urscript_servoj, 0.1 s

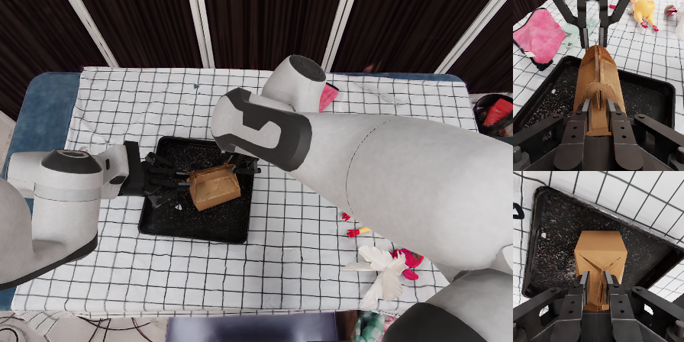R joints 9 18 13 -123 33 137 24, 506 31 135, -12 41 -90, -95 -30 -1, 18. L joints -6 8 12 -144 -75 126 99, 465 158 130, 19 -75 -63, -97 -24 0, 18. Camera 193 -11 853, 38 -1 -93, -2 -100 1
servoj([0.1580, 0.3087, 0.2279, -2.1405, 0.5723, 2.3974, 0.4250]) # right
rq_move(202) # right
servoj([-0.1064, 0.1338, 0.2172, -2.5070, -1.3151, 2.1917, 1.7273]) # left
rq_move(200) # left

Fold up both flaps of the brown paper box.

servoj([0.1722, 0.2907, 0.2308, -2.1614, 0.5695, 2.4121, 0.4597]) # right
servoj([-0.1257, 0.1153, 0.2006, -2.5310, -1.3561, 2.2461, 1.7082]) # left
rq_move(201) # left
